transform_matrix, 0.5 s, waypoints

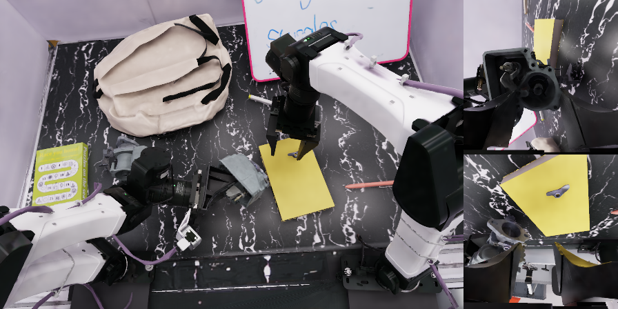R 254 -91 112, -16 9 -98, -16 -98 -7, 53. L 173 39 86, -9 -95 -31, -17 33 -93, 62. Camera 9 -19 717, 36 8 -93, 2 -100 -8
right matrix: 0.974 -0.163 -0.161 0.254 -0.149 -0.984 0.093 -0.091 -0.173 -0.067 -0.983 0.112; gripper: 0.053
left matrix: -0.982 -0.168 -0.089 0.173 0.030 0.325 -0.945 0.039 0.188 -0.931 -0.314 0.086; gripper: 0.062

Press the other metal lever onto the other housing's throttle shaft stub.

right matrix: 0.990 -0.070 -0.121 0.267 -0.059 -0.994 0.088 -0.096 -0.127 -0.080 -0.989 0.105
left matrix: -0.984 -0.147 -0.098 0.173 0.050 0.301 -0.952 0.036 0.170 -0.942 -0.289 0.116; gripper: 0.021
